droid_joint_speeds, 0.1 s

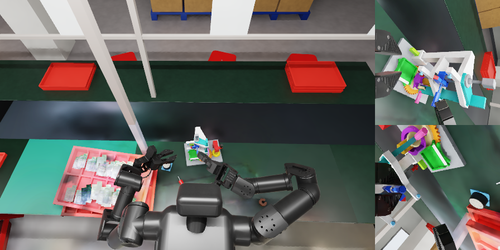R joints -86 -61 128 -141 66 38 34, 419 -23 190, 71 54 -44, -12 72 68, 12. L joints 6 32 7 -141 13 61 -46, 422 138 172, 54 -65 -54, -77 -64 0, 28. Camera -89 12 1319, 53 3 -85, 3 -100 -2

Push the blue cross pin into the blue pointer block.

[-0.09, -0.14, -0.07, -0.01, -0.32, -0.19, -0.32, 1.00, 0.00, 0.00, 0.00, 0.00, 0.00, 0.00, 0.00, 0.73]
